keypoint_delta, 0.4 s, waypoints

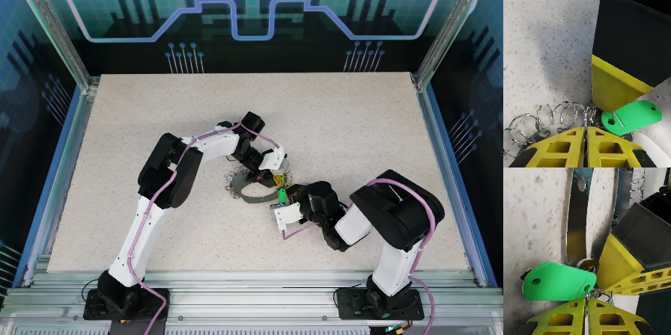R 100 933 466, -47 52 71, -25 -86 45, 3. L 75 934 494, 72 61 -33, -39 -4 -92, 4. Camera 953, -1 86 50, 100 1 0

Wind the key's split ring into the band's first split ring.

R501500500500500501502508497 L490516506520468496518467487
